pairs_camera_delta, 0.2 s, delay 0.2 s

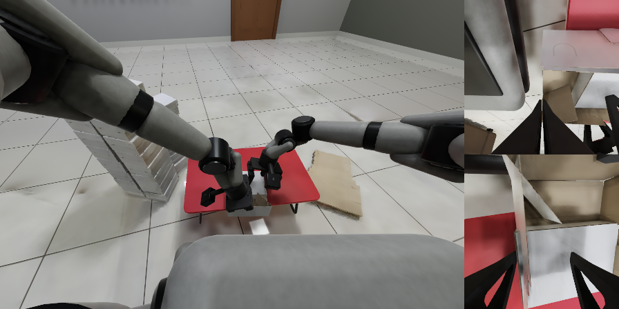R 95 109 590, -22 84 50, -98 -18 -13, 66. L 44 159 501, 34 67 66, -1 -70 71, 1. Base. Camera 542, 0 -70 -71

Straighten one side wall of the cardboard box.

R: position x=-2 y=-1 z=-3 rotation rx=-0.9 ry=-0.1 rz=+0.2 grip=+1 | L: position x=+2 y=+1 z=-3 rotation rx=-0.1 ry=+0.5 rz=+0.1 grip=-1 | base forward=+0 left=+0 turn_left=+0.0
